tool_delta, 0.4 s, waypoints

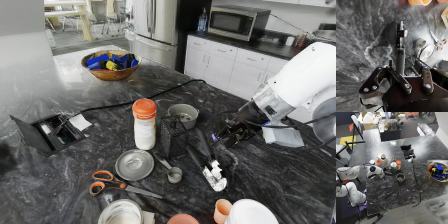R 175 392 396, -46 88 10, -86 -41 -31, 66. Camera 489, 3 58 81, 100 -5 0

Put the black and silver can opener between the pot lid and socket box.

R496504555500500497490
